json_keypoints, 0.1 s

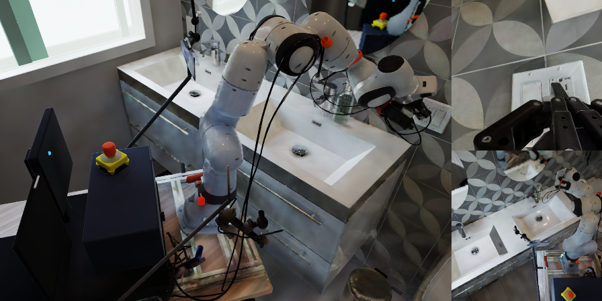R 29 -763 156, 9 -70 -71, 99 13 0, 0. Camera -777 182 802, 76 -20 -62, -25 -97 0
{"arm": {"points": [17.8, -679.0, 241.0, 18.6, -764.1, 155.8, 38.5, -761.5, 155.7]}}

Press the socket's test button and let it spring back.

{"arm": {"points": [16.6, -681.1, 240.7, 17.4, -766.8, 156.0, 37.6, -764.2, 156.0]}}
